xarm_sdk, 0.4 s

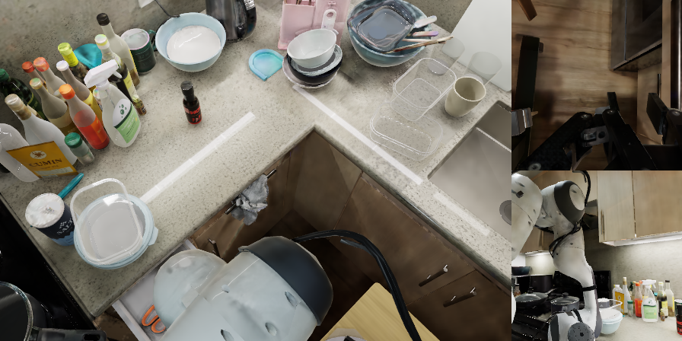R 270 56 -92, 15 43 -89, 98 5 19, 34. Camera 173 30 1000, 34 -32 -88, -68 -73 0
arm.set_servo_cartesian([269.9, 56.3, -92.3, 168.1, -24.8, 97.7])
arm.set_gripper_position(331)

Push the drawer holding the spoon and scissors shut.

arm.set_servo_cartesian([271.0, 56.1, -94.0, 168.3, -25.1, 97.2])
arm.set_gripper_position(324)
